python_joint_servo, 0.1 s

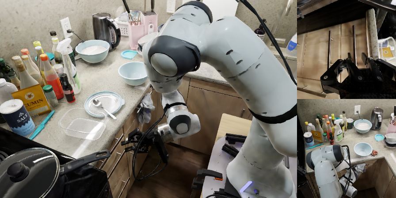R joints 9 48 -20 -143 140 91 -72, 492 30 -73, 79 53 -31, 36 1 93, 39. Camera 167 482 674, 32 -69 -65, -91 -42 0
arm.servo_j([0.162, 0.840, -0.356, -2.493, 2.438, 1.590, -1.253])
arm.gripper.move(0.039)

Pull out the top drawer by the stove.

arm.servo_j([0.152, 0.852, -0.345, -2.481, 2.458, 1.577, -1.260])
arm.gripper.move(0.040)
